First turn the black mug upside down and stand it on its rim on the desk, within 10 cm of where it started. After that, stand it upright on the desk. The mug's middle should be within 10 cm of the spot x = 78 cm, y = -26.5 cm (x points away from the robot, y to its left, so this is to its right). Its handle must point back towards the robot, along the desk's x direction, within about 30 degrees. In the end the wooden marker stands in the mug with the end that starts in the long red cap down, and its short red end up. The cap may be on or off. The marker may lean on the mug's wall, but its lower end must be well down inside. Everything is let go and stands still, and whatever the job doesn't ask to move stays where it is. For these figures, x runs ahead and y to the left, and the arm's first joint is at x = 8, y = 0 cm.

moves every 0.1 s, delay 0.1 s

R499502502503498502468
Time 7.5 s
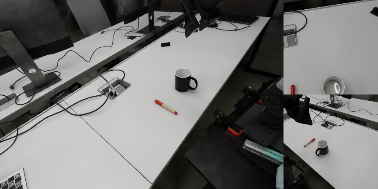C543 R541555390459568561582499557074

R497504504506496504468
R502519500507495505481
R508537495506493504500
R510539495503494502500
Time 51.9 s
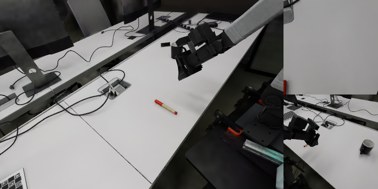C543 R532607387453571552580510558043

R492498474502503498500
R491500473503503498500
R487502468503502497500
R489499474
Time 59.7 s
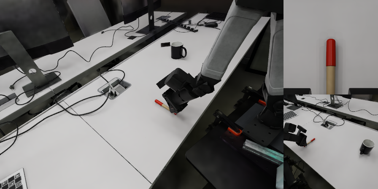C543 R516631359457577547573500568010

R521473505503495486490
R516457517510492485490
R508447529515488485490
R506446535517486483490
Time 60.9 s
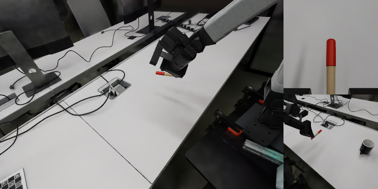C543 R526599386475574562541451576010

R515473544508490482490
R516478545507491481490
R513488532504493484490
R514491532503493484490
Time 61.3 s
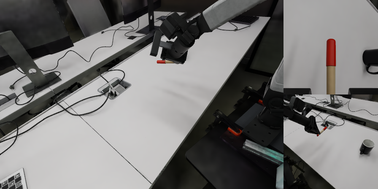C543 R529590399479571567529439574010

R514491534503493483490
R516487542504493482490
R512489534503494486490
R513489534503494485490
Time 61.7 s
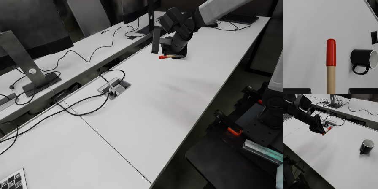C543 R533586411485570569516432572010

R513491536502493483490
R516490544503493481490
R515493535502495485490
R515493534502495484490
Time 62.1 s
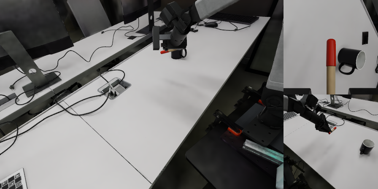C543 R536582422491569571504429570010

R514492536501494483490
R516491544501494481490
R515494534501495485490
R517495534500495484490
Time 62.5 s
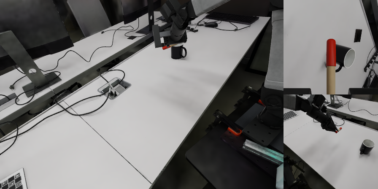C543 R539579432497568573492427568010

R516497535499494482490
R516495543500494481490
R521496547500495479490
R523497546499495478490
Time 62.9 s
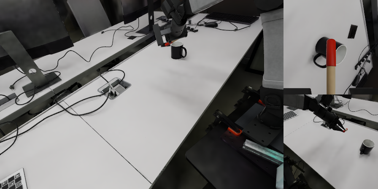C543 R543577443503567574479428566010

R520498543498494478490
R519500542497494477490
R520502542496493476490
R518504536495494478490
